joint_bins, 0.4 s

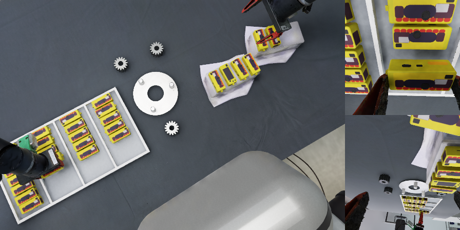R joints 29 104 -74 19 -54 117, 413 -376 163, 18 52 -83, -98 15 -12, 85. L joints -23 135 -78 9 84 -54, 397 293 58, -16 1 -99, -6 -100 0, 60. Camera 217 8 919, 15 -10 -98, -55 -84 0

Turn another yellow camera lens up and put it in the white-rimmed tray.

115 119 112 120 114 129 254 128 128 128 128 128 128 138
